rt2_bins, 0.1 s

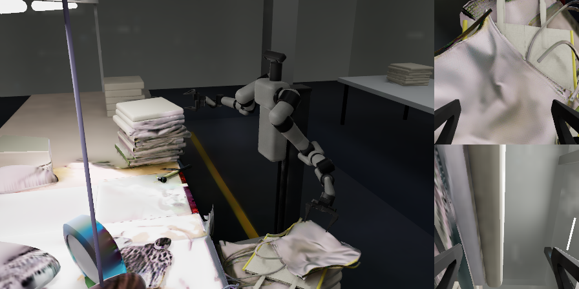R 272 -651 358, 100 0 1, -1 -1 100, 89. L 71 554 90, 55 24 -80, 64 -74 21, 89. Camera 938 1686 942, -33 -88 -34, -93 35 0

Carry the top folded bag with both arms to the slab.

0 128 128 128 128 128 128 5 128 128 128 128 128 128 0
